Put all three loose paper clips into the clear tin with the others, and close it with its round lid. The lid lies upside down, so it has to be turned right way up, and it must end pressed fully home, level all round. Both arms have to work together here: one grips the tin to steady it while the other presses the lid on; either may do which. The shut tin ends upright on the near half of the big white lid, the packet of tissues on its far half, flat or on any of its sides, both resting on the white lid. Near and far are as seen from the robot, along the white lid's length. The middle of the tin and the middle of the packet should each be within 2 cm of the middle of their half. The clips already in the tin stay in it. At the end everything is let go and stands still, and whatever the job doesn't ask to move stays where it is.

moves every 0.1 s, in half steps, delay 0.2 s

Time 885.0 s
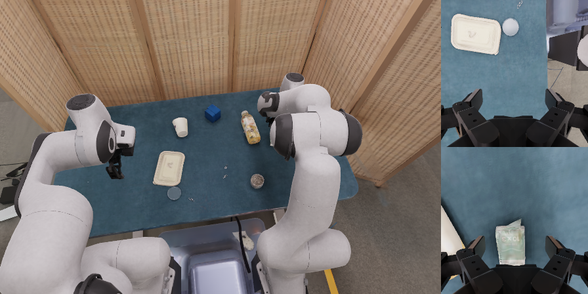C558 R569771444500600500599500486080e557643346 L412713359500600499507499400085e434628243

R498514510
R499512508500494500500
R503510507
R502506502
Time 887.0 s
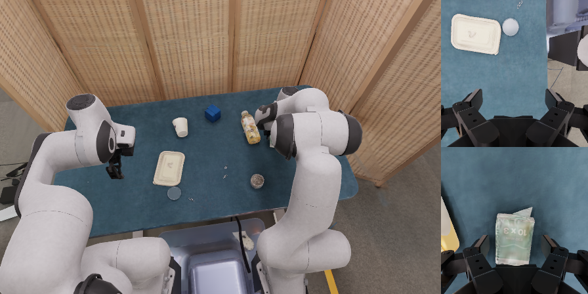C558 R566782435500600499600500500070e557643347 L412713359500600499507499400085e434628243

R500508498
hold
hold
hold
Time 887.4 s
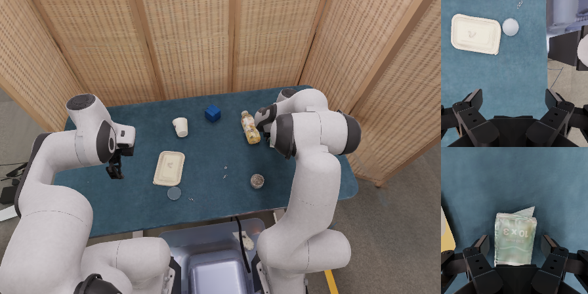C558 R566784435500600499600500501070e557644348 L412713359500600499507499400085e434628243

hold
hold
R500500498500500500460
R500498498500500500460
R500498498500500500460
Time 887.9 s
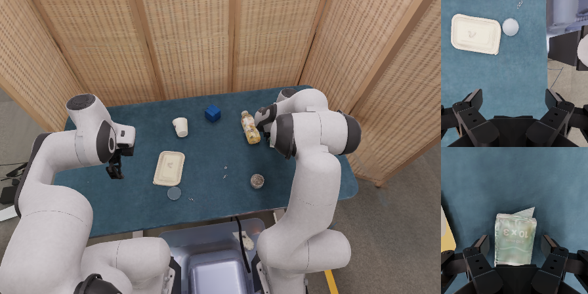C558 R566784435500600500600500501068e558644348 L412713359500600499507499400085e434628243

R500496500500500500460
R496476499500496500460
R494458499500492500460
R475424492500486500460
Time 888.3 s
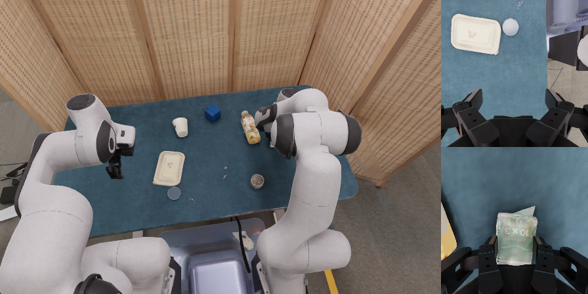C558 R566783435500600500600500502042e557643346 L412713359500600499507499400085e434628243

R457410487500482500460
R432416481500482500490
R422430480500482500490
R430456481500482500490
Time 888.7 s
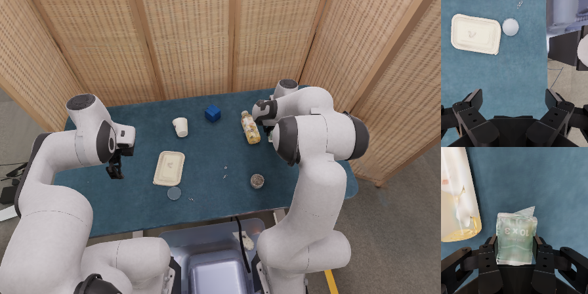C558 R559767433500600500599500513042e556636339 L412713359500600499507499400085e434628243

R442468485500482500490
R446476486500482500490
R439476487500482500490
R436476484500482500490
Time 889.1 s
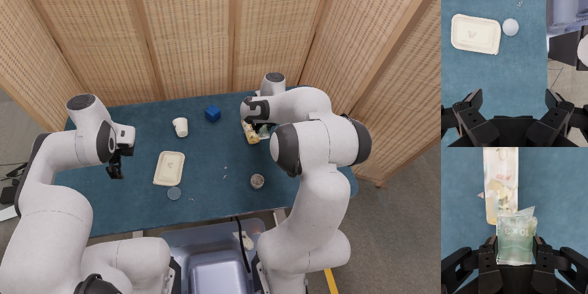C558 R544758430500600500596500527042e553631331 L412713359500600499507499400085e434628243

R438480484500482500490
R440484485500482500490
R436486484500482500490
R435488486500482500490
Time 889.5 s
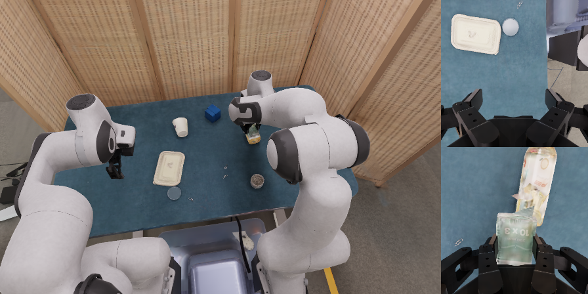C558 R531753427500600500591500540042e550629327 L412713359500600499507499400085e434628243

R435490486500482500490
R435492486498482500490
R435492486498482500490
R435494488500482500490
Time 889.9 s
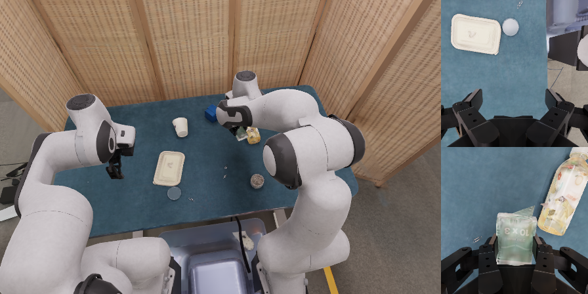C558 R517751424500600500585500553042e547628325 L412713359500600499507499400085e434628243

R435498488500482500490
R435502488500482500490
R433502488500482500490
R433502488500482500490
